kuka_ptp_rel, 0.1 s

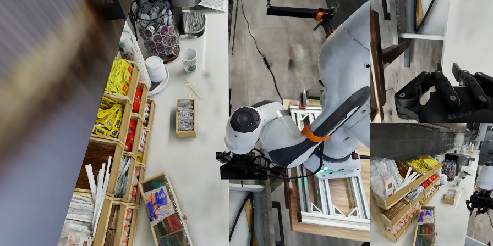R joints 40 -18 -28 -164 -17 148 111, 341 98 109, 0 2 -100, 100 9 1, 28. Camera 393 352 932, 17 -44 -88, -98 -14 -12

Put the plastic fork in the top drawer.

PTP_REL {A1 -0.50, A2 0.15, A3 -1.62, A4 0.81, A5 -0.36, A6 -0.42, A7 -3.23}
GRIP(27.7)
